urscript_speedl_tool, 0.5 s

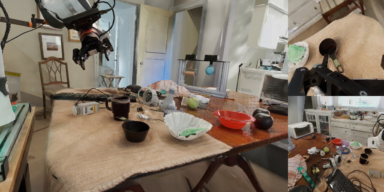R -170 28 600, 34 61 -72, -91 40 -9, 88. Camera 243, 1 22 98, 100 -6 0

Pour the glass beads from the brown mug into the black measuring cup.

speedl(in_tool([-0.122, 0.006, 0.026, 0.65, 0.11, -0.76]), a=5)
rq_move(1)
